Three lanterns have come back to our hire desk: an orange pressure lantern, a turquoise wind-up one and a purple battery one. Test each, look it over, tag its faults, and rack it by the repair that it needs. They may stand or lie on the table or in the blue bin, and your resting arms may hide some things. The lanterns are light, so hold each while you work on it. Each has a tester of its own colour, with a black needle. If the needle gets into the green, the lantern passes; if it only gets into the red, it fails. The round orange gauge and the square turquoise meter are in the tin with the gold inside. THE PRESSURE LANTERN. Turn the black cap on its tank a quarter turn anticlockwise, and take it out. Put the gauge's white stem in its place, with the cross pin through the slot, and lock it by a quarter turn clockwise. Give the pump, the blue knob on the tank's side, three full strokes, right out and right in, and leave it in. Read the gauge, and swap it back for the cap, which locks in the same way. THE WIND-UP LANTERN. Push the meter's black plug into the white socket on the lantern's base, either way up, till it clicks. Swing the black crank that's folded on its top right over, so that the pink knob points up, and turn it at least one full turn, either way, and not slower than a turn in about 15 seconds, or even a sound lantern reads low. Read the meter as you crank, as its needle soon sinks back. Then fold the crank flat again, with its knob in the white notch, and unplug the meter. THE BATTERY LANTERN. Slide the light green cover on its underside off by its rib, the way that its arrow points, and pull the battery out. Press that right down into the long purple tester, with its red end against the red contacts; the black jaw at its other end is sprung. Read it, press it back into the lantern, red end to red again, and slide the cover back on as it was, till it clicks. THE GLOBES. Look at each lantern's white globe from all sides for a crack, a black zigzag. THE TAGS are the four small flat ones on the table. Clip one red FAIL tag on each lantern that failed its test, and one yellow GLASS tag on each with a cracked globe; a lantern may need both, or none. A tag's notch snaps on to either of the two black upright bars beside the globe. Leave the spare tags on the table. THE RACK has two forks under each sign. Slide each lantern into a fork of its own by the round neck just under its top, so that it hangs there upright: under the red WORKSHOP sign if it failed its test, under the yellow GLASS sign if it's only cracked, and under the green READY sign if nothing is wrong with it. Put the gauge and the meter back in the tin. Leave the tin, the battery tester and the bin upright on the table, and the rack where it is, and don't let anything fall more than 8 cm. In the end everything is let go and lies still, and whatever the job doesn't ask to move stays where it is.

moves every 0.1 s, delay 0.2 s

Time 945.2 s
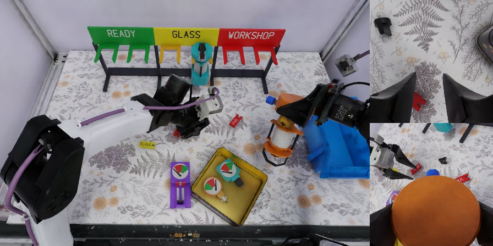C560 R568619335433531568573545552087 L515660342569568525530505405039

L508500533504489489500
L509500528504491491500
L507498525505493493500
L506495525505493493500
L505493525506494494500
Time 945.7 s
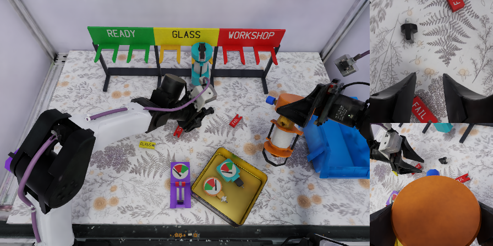C560 R568619335433531568573545552087 L516664349571562533541501409039

L505492525506494494500
L505492525506494494500
L505490524506495494500
L504488523506496495500
L504485521506496495500
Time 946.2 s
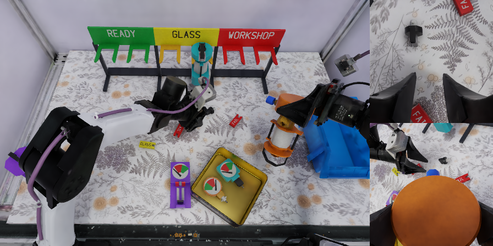C560 R568619335433531568573545552087 L517667352572560536545499411039

L503483520506497496500
L504482520507497496500
L504482520507497496500
L504484518507498496500
L503488513505498497500
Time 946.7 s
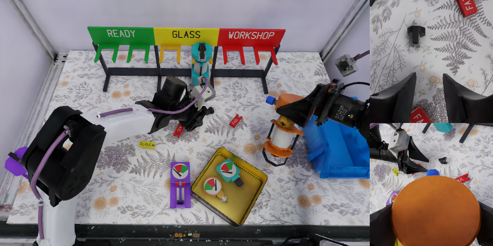C560 R568619335433531568573545552087 L517667353572559537547499412039

L502494507503499498500
L501499501
hold
L500502498
L500502498
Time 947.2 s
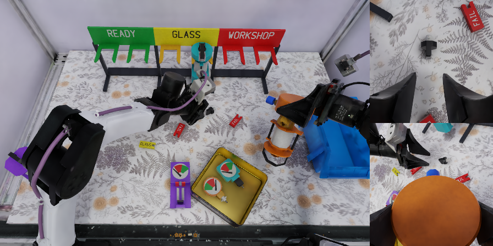C560 R568619335433531568573545552087 L518663358573554542549502413039

L500502498
L500502498
L500502498
L500502498
L500502498
L500502498
L500502498
L499502498
L499502499
L499502499
L499502499
L499502498
L500502498
L504507503
L509512507499500501500
L508511508
L512506511
L513498510
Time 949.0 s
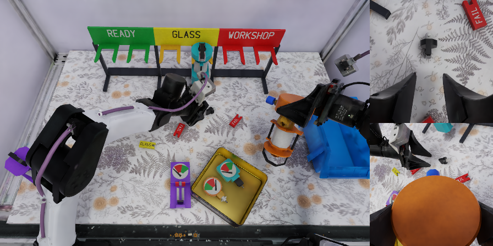C560 R568619335433531568573545552087 L519667358572556541549501413039

L515495512
L513495508
L513497505
L513497503
L515496504
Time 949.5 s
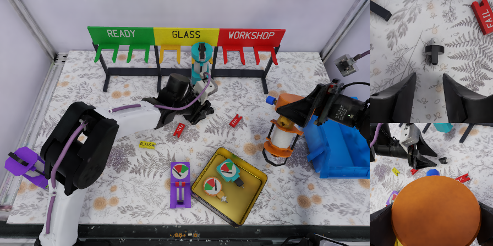C560 R568619335433531568573545552087 L521671362571556542550501413039

L516496505
L515496505
L513496504
L511495502
L509493501
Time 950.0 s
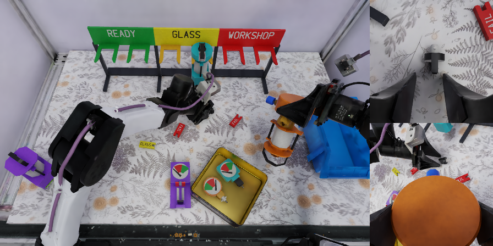C560 R568619335433531568573545552087 L523672363572556542550501413039

L509492501
L508492501
L508492500
L507493500
L504496499
